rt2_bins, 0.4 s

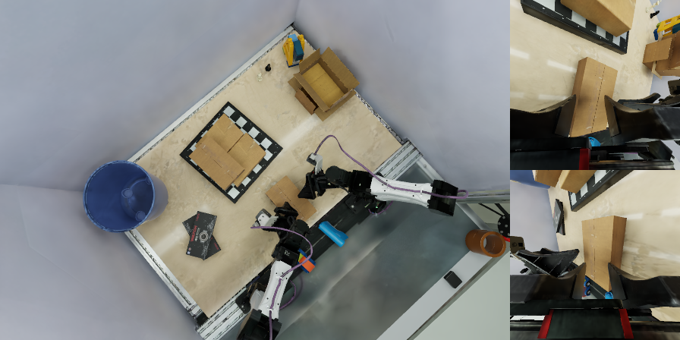R 186 -92 102, 49 63 -59, 0 -68 -73, 47. L 189 18 95, 71 -25 -65, 20 -82 54, 58. Camera 276 84 1353, 8 -7 -99, -66 -75 0

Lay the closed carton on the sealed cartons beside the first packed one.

0 128 128 128 127 128 129 112 128 127 129 128 128 127 83
